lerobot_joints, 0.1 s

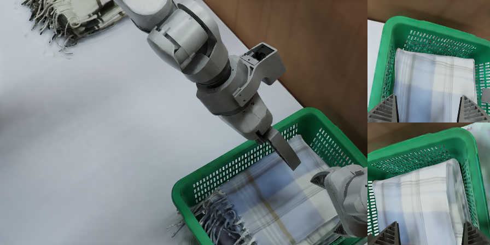R joints 53 -56 -118 -63 150 -68 -24, 567 -297 164, 13 33 -94, -17 -92 -35, 80. L joints -39 18 102 -94 -159 0 54, 559 -166 165, 36 -34 -87, 2 -93 37, 80. Camera 141 -482 1079, 29 43 -85, 82 -57 0
{"right_j1.pos": 52.9, "right_j2.pos": -55.6, "right_j3.pos": -117.7, "right_j4.pos": -62.7, "right_j5.pos": 149.8, "right_j6.pos": -68.2, "right_j7.pos": -24.1, "right_grip.pos": 66, "left_j1.pos": -39.4, "left_j2.pos": 17.6, "left_j3.pos": 102.1, "left_j4.pos": -94.1, "left_j5.pos": -159.0, "left_j6.pos": -0.3, "left_j7.pos": 53.8, "left_grip.pos": 67}

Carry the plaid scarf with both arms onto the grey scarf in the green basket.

{"right_j1.pos": 59.9, "right_j2.pos": -55.5, "right_j3.pos": -120.8, "right_j4.pos": -63.2, "right_j5.pos": 158.7, "right_j6.pos": -71.0, "right_j7.pos": -33.7, "right_grip.pos": 67, "left_j1.pos": -44.0, "left_j2.pos": 17.7, "left_j3.pos": 99.4, "left_j4.pos": -94.9, "left_j5.pos": -162.9, "left_j6.pos": 1.0, "left_j7.pos": 59.4, "left_grip.pos": 67}
